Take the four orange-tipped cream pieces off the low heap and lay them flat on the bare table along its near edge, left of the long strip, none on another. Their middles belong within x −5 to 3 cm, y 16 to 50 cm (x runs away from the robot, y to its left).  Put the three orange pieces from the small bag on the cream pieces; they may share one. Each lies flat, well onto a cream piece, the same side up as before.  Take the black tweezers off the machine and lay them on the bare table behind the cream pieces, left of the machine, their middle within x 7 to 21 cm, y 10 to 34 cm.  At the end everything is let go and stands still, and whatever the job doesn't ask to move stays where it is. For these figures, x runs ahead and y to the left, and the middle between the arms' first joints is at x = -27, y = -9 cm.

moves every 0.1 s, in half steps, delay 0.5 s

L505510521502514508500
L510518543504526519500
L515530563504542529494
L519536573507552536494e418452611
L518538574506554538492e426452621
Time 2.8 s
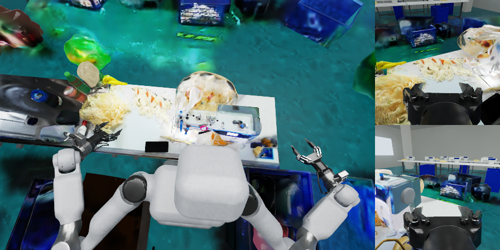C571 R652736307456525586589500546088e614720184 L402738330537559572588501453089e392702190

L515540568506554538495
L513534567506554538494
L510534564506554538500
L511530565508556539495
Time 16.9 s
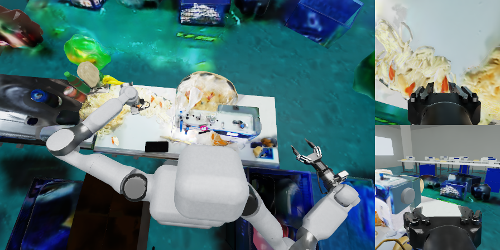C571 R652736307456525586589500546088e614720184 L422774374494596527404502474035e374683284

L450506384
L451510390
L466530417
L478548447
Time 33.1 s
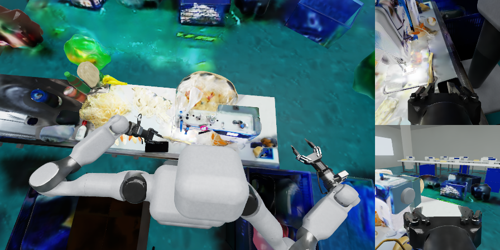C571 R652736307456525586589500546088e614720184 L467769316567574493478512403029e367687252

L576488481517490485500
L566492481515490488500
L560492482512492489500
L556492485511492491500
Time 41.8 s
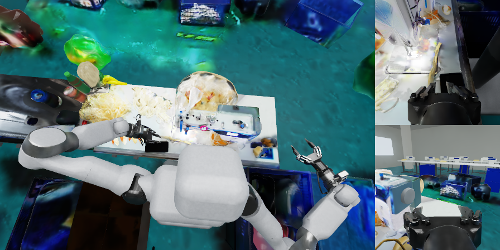C571 R652736307456525586589500546088e614720184 L464775317561579500495504400026e383645277

L613496479497488501500e559542627
L614498480497488501500
L613498486497488501500
L609498491496486502500
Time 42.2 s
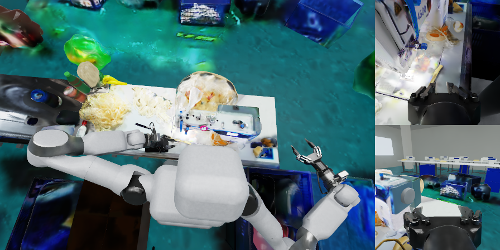C571 R652736307456525586589500546088e614720184 L486774313564576512514504401026e378655280

L593498505497478505500
L580498510495470504500
L568498514494464506506e608556565
L560498518493460507506
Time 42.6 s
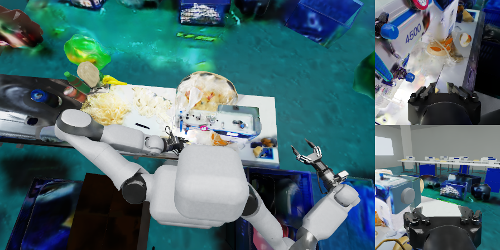C571 R652736307456525586589500546088e614720184 L508773312561576520528503404026e390664304

L558496522493458507507
L551498525493456507505
L547498527494456506506
L544500527493456507500
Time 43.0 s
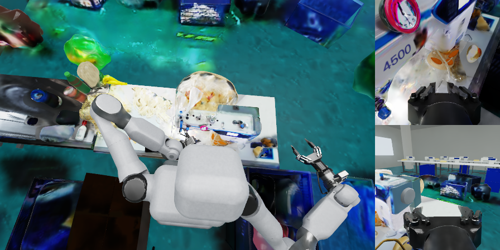C571 R652736307456525586589500546088e614720184 L526774313553580529546501411026e414671326

L534500521494466506500
L528498516496476502500
L512500508499488502500e533482501
L508500503e519476501
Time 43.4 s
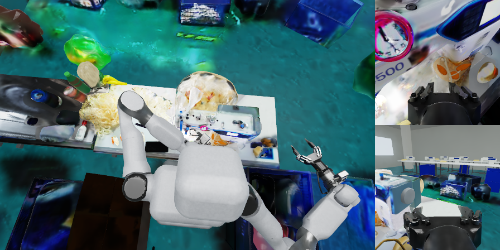C571 R652736307456525586589500546088e614720184 L536774319534585540575501434035e439681336

hold
hold
hold
hold
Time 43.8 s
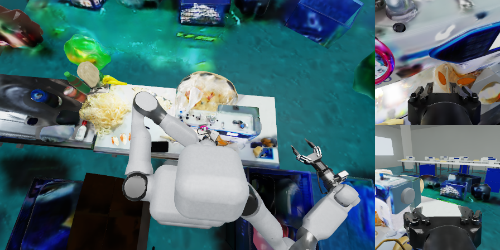C571 R652736307456525586589500546088e614720184 L542774322521588543588502453038e452685337

L507514507
L515530517
L512534518
L507530512
L504526505e510502499
L500524500e510500499
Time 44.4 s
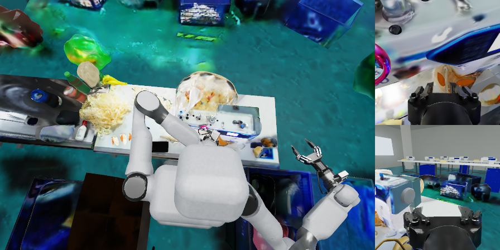C571 R652736307456525586589500546088e614720184 L543774323521588543588502453038e454683337

L497514501
L499504502
hold
hold
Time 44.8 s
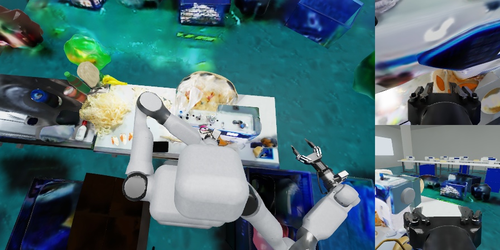C571 R652736307456525586589500546088e614720184 L545780326521588543588502453038e456685337

L499500502500500500493
L499500502500500500493
L499500502500500500490
L499500502500500500493
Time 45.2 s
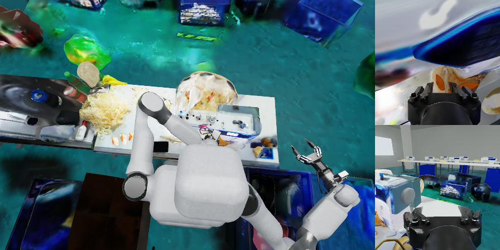C571 R652736307456525586589500546088e614720184 L545782326521588543588502453038e457685337

L499500502500500500490
L499498502500500500493
L502498501500500500488
L502500501500500500491
L502500501500500500492
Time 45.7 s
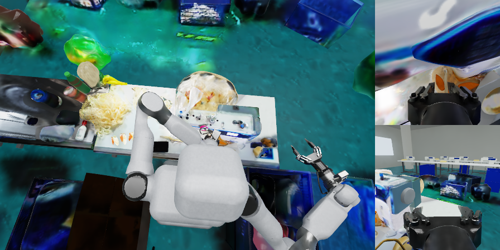C571 R652736307456525586589500546088e614720184 L546782326521588543588502453029e457685337

L501498498500500500492
L501498498500500500492
hold
L495478489500502500490
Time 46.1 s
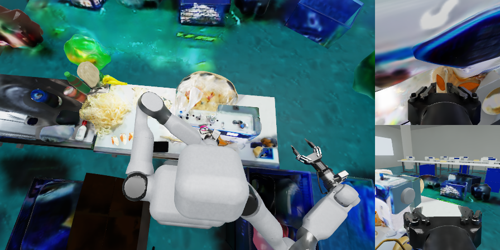C571 R652736307456525586589500546088e614720184 L545782326521588543588502453022e457685337

L489454481500504500490
L479452474503522495490
L470464470506536492490
L457486467507542493490
L457496467508544491490
L450502467507544493490
L447502467506546494490
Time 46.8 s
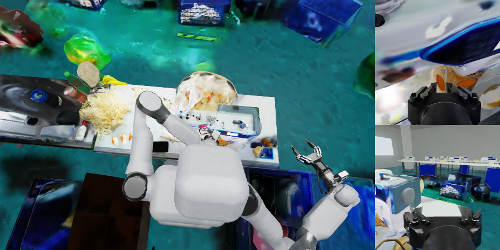C571 R652736307456525586589500546088e614720184 L544777323523587542586502449021e454682337

L442502471506542494490
L437502475506538494490e383478445
L428504478506532494490e377482432
L420504483503528495490
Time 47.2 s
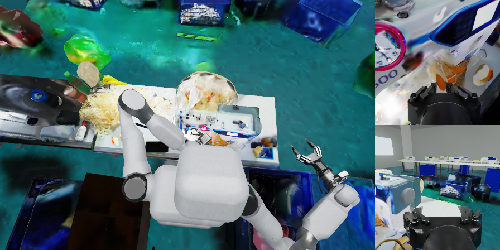C571 R652736307456525586589500546088e614720184 L538773317543582537566500425021e436675334

L401506486501520498490
L389504497501512498490
L387504499499506497490
L390504506500502500490e383520323
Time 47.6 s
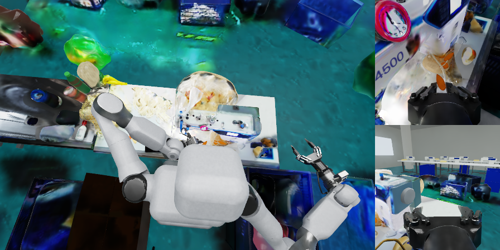C571 R652736307456525586589500546088e614720184 L528772311558578525538501408021e413669324

L407502510e406542328
L422500515
L432500515501494498490
L441498516501494496490
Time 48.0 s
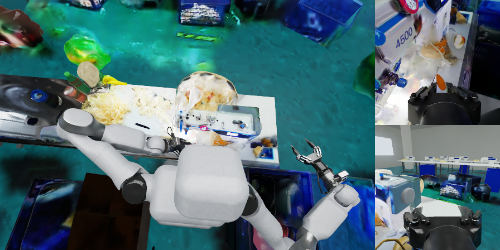C571 R652736307456525586589500546088e614720184 L508773308564575517523502403021e388666301

L427498516501494498490e534366503
L398508519501492506490e548352511
L380512521496484509490
L369512523493474510490
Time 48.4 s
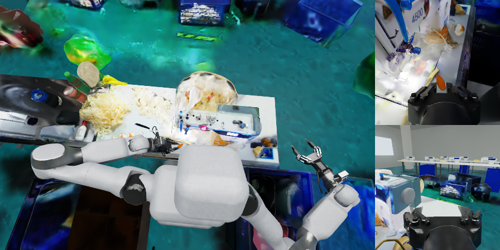C571 R652736307456525586589500546088e614720184 L490774309563576515522502402021e371670270

L367510529494464513490
L375510529492458516490
L385508528492456516490
L392506528492454516490
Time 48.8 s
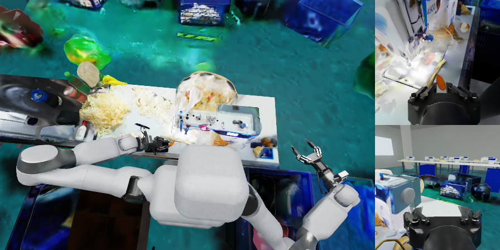C571 R652736307456525586589500546088e614720184 L475773312564575519527502404021e375653265

L398510526493458514490
L408510525494462513490
L433520518493474510490e503498509
L459528511496486507490e492514516
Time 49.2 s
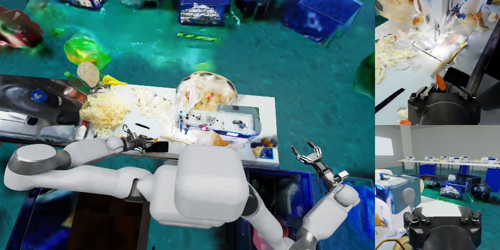C571 R652736307456525586589500546088e614720184 L450775318551581530551500414021e384637262

L479538503498492503490
L493540500
L498524499500498500514
L500508500500500500512
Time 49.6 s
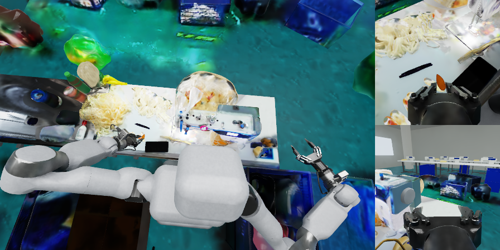C571 R652736307456525586589500546088e614720184 L431777323533587538574501433021e387632260

L500500500500500500508
hold
hold
hold
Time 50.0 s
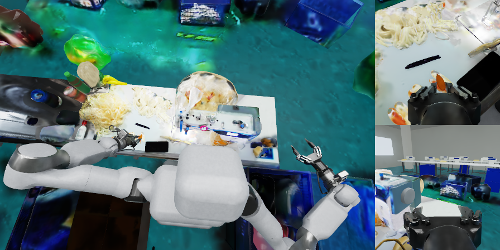C571 R652736307456525586589500546088e614720184 L426783324528588538578502437022e384637263

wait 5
L507472497501504498500
L515446496501506498500
L551446489504524493500
L590462476508540488500
L604482471509544487500
L605492472510546485500
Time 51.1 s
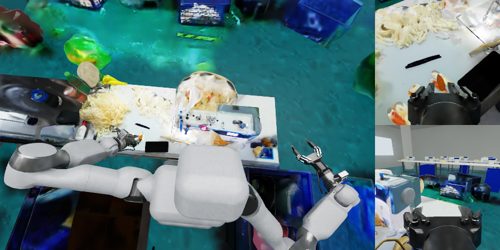C571 R652736307456525586589500546088e614720184 L427783324529588538577502437031e384637262

L613498468508546484500
L618498468508544484500
L625496471506536487500
L630496474504530491500
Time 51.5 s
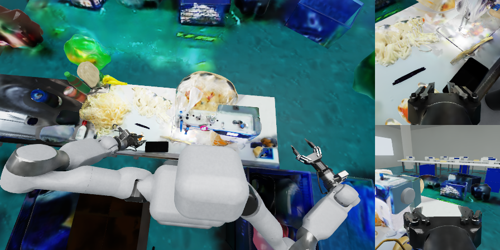C571 R652736307456525586589500546088e614720184 L439775320541585534563501423031e387632261

L623492479503520492500
L607490485502512494500e459614511
L580490489503508495500e469600503
L558492493
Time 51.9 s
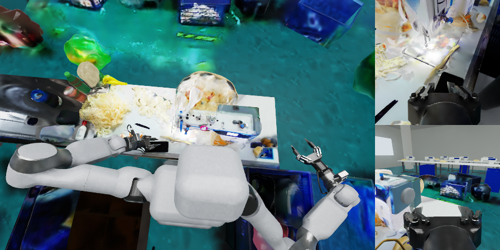C571 R652736307456525586589500546088e614720184 L458774315557578525538501408031e382640263

L545496494
L544494496
L562496494
L583498488499502502500
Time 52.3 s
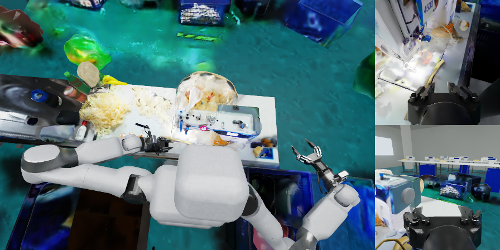C571 R652736307456525586589500546088e614720184 L483774311563576517524502403031e372662267

L602500484498500503500
L611498485499498502500
L622498490500496500500e618536651
L628500497498494499500e630552636
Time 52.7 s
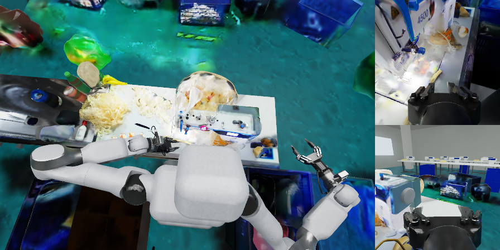C571 R652736307456525586589500546088e614720184 L492773311564575518525503403031e372672274

L631502509499494497511
L630504522501494496511
L604504524502496494513
L576504522503496495508
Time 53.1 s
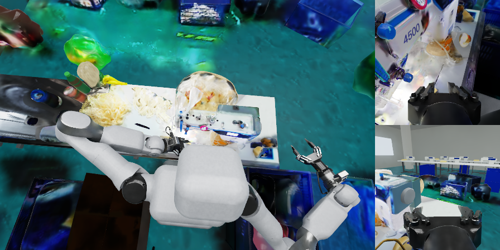C571 R652736307456525586589500546088e614720184 L512773311561577521530503405031e391668306

L537504513501498498505
L516498501e505516503
Le494512498
hold
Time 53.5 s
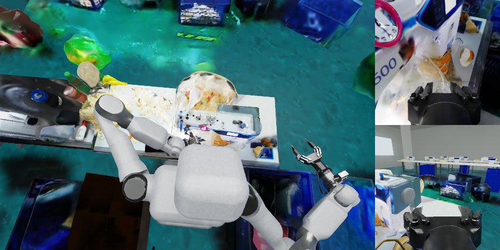C571 R652736307456525586589500546088e614720184 L536775313560576524535502406041e416677328

hold
hold
L518510502
L538520501
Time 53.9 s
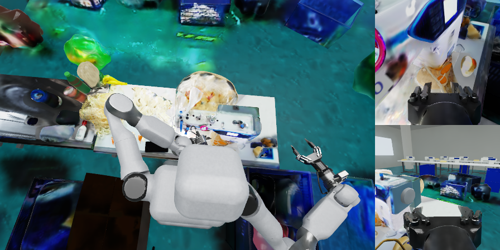C571 R652736307456525586589500546088e614720184 L543775315561575525536502407047e424681332

L538524497
L530526498
L516526498
L507526497
L499518497
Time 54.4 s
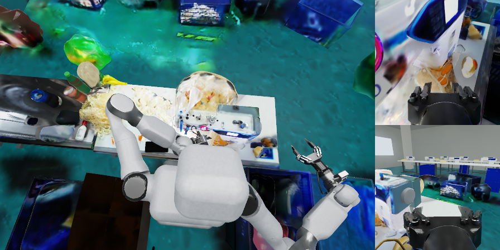C571 R652736307456525586589500546088e614720184 L544776316561575526536502407047e424682332

L499508497
L499502497
L499502497
L499502497
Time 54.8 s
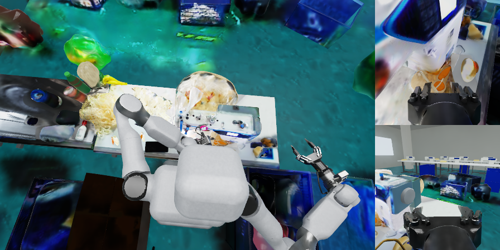C571 R652736307456525586589500546088e614720184 L550781316561575526536502407047e431687334

L499502497
L501502498
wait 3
L499500497500500500491
L499500497500500500491
L501500498500500500488
L502500497498500499492
L501500498498500499490
L500498500500500500493
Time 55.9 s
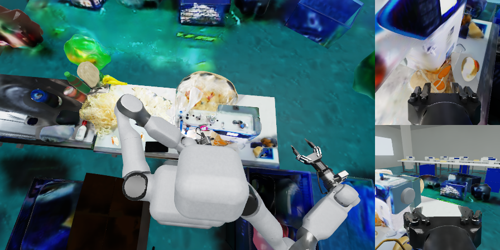C571 R652736307456525586589500546088e614720184 L550782316561575526536502407046e432688334

L499498502500500500488
L501498503500498500489
L501498503500500500490e506492502
L502498501500500500491e506492502
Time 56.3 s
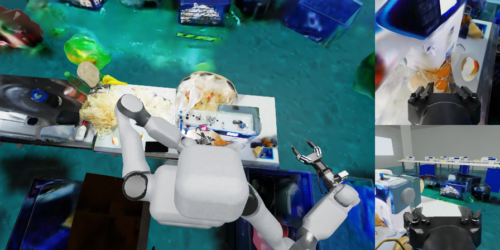C571 R652736307456525586589500546088e614720184 L551782316561575525536502407033e432688334

hold
hold
hold
hold
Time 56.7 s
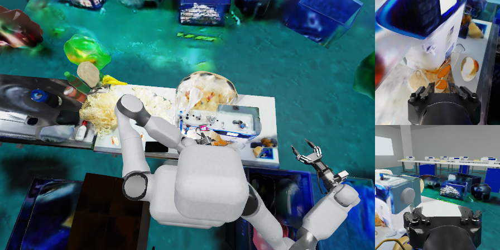C571 R652736307456525586589500546088e614720184 L551782316561575525536502407030e432688334

L486478496
L473456489
L443454484502502501490
L418462479501504503490
L387478477498508503490
L374486480498510503490
